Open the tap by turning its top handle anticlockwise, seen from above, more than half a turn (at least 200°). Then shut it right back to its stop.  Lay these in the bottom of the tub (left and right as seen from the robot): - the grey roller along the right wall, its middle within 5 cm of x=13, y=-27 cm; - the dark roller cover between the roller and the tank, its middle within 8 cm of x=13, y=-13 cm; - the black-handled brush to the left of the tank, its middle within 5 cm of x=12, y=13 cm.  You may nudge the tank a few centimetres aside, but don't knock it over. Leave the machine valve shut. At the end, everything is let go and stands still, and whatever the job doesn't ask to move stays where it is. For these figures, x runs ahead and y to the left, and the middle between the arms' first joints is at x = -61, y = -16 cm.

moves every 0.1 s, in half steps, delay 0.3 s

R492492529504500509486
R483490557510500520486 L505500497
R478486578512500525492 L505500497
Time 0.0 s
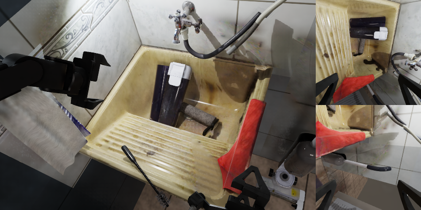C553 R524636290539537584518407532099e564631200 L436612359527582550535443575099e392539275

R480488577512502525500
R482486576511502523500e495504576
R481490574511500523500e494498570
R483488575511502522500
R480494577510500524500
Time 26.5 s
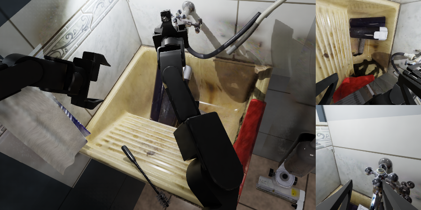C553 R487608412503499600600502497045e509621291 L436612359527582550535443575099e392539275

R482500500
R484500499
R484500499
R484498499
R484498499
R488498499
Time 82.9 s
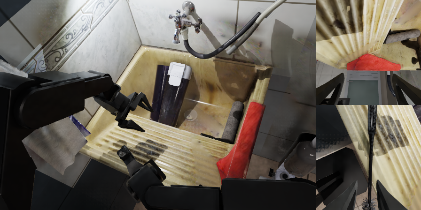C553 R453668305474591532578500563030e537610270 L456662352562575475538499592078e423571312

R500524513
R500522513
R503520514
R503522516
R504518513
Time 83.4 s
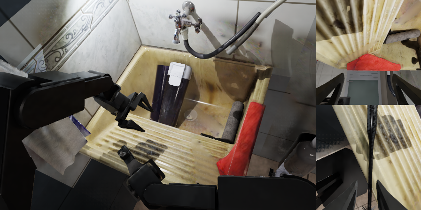C553 R451671306474591532578500563030e536612272 L456662352562575475538499592078e423571312

R504514509499504498470
R506508508499504498470
R508508507499502498484
R508508507
R508508507
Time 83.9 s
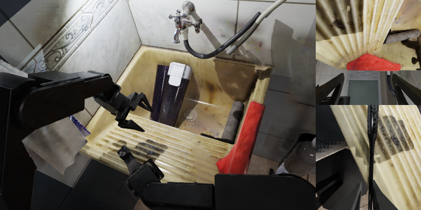C553 R450673307474591532578500563008e535614274 L456662352562575475538499592078e423571312

R508506507
R504504505
R504502503
hold
hold
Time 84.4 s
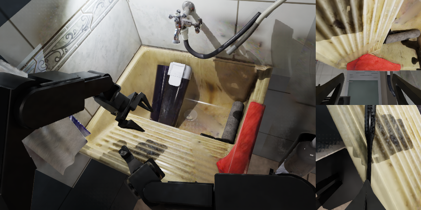C553 R451674308475591532578500562000e535614274 L456662352562575475538499592078e423571312

hold
R502500499500500500526
R500500500500500500526
R500500500500500500520
hold
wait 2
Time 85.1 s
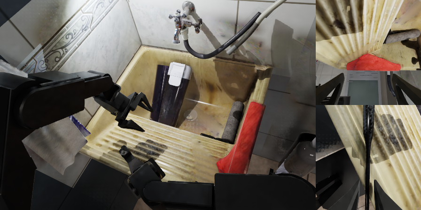C553 R451674308475591532579500562024e535614274 L456662352562575475538499592078e423571312

hold
R500506500
R500512500
R502518499
R503514501
R503506501500500500476
R500504500500500500475
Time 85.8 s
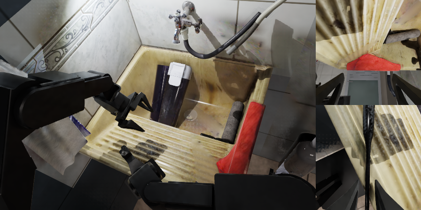C553 R451676308475591532578500562025e535614274 L456662352562575475538499592079e423571312

R500504500500502500477
R500504500499502498477
R500504500500500500477
R502504499
R502504499
R499504498
R500504500
R502504499
R502504499
R499504498
R499504498
R500504500
R502504499
R500504500
R499504498
R499504498
R502502499
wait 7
R499502498500500500514
hold
hold
R499500498497498499493
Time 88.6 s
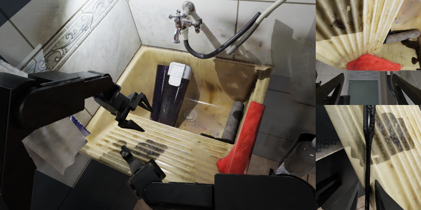C553 R451677308475591533578500562025e535615274 L456662352562575475538499592079e423571312

R499500498500500500491
R502498504500502500494
hold
hold
hold
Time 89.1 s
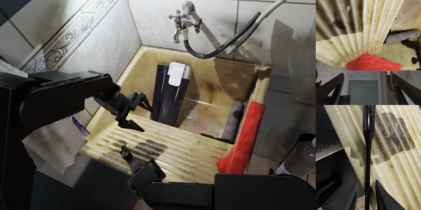C553 R451677308475591533578500562027e535615274 L456662352562575475538499592079e423571312

R501494502
R499490503
R499492503500500500473
R500496500500500500473
R500498500500500500475
R500498500500500500476
R500496500500500500476
R500496500500500500476
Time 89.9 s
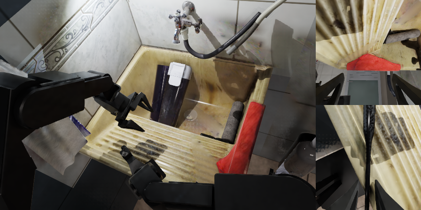C553 R451677308475591532578500562025e535615274 L456662352562575475538499592079e423571312

hold
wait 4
R500498500501500502491
R500500500500500500495
R500500500500500500495
R507474501502500499495
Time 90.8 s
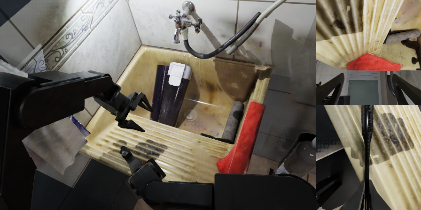C553 R451676308475591532578500562006e535614274 L456662352562575475538499592079e423571312

R518450500
R514458502
R511474508
R503494501
R502496499
R502496499
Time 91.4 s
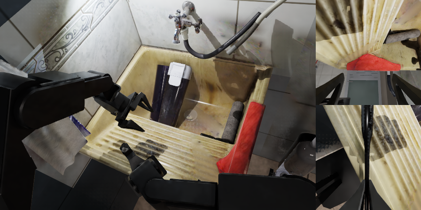C553 R453671309476592532579499561006e536611272 L456662352562575475538499592079e423571312

R502496499
R502496499
hold
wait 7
R530492501500494500495
R557484503500490500495
